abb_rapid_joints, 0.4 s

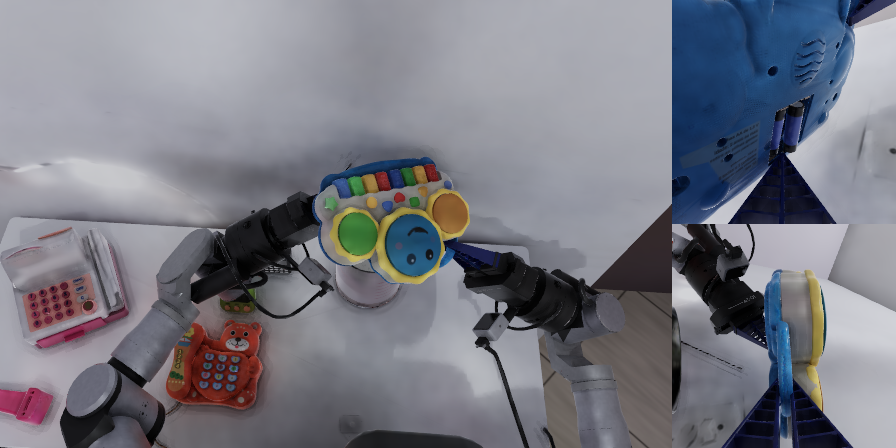R joints -37 -35 6 -72 -152 70 77, 466 -100 255, 14 88 45, -28 -40 87, 11. L joints -55 48 -38 -73 9 -48 128, 529 34 307, 26 -87 43, 35 -33 -88, 0. Camera 48 50 1053, 49 3 -87, 6 -100 1
T_ROB_R: MoveAbsJ [-37.4,-34.5,6.1,-71.8,-152.4,70.5,76.9], vmax, fine, tool0;
T_ROB_R: g_MoveTo 10.5;
T_ROB_L: MoveAbsJ [-55.5,48.3,-38.4,-73.0,9.5,-48.5,128.2], vmax, fine, tool0;
T_ROB_L: g_MoveTo 0.0;

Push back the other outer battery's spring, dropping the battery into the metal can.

T_ROB_R: MoveAbsJ [-37.5,-34.5,6.1,-71.8,-152.4,70.4,76.9], vmax, fine, tool0;
T_ROB_R: g_MoveTo 0.0;
T_ROB_L: MoveAbsJ [-56.6,48.0,-38.6,-70.6,9.3,-49.8,127.4], vmax, fine, tool0;
